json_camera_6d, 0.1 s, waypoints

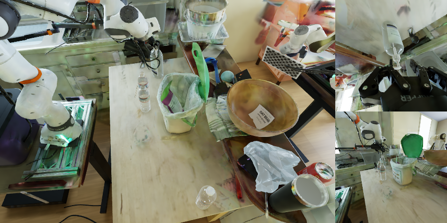R -92 -374 1052, 17 0 99, -89 -42 15, 54. Camera 880, 0 -60 -80
{"arm": {"position": [-0.092, -0.374, 1.052], "rotation": [-0.419, 0.905, 0.069, -0.893, -0.425, 0.150], "gripper": 0.054}}

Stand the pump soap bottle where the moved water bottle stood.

{"arm": {"position": [-0.085, -0.380, 1.059], "rotation": [-0.404, 0.910, 0.093, -0.895, -0.414, 0.165], "gripper": 0.054}}
